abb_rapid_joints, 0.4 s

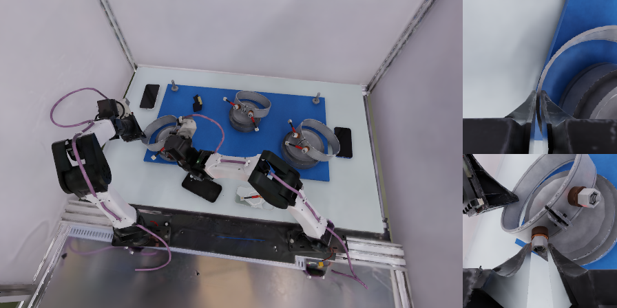R joints 63 128 93 8 28 47, 317 229 114, 76 51 -40, 28 -82 -51, 20. L joints 16 103 63 -19 16 -6, 395 370 55, 57 -14 -81, 23 -92 31, 5. Camera -149 -25 937, 47 3 -88, 3 -100 -1
T_ROB_R: MoveAbsJ [63.3,128.4,93.2,8.2,27.7,47.3], vmax, fine, tool0;
T_ROB_R: g_MoveTo 20.4;
T_ROB_L: MoveAbsJ [16.0,103.3,62.8,-18.6,16.2,-6.4], vmax, fine, tool0;
T_ROB_L: g_MoveTo 4.9;

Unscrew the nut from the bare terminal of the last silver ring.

T_ROB_R: MoveAbsJ [63.1,123.3,88.3,9.0,24.1,47.1], vmax, fine, tool0;
T_ROB_R: g_MoveTo 58.0;
T_ROB_L: MoveAbsJ [16.0,103.4,62.9,-18.2,16.3,-5.5], vmax, fine, tool0;
T_ROB_L: g_MoveTo 0.0;
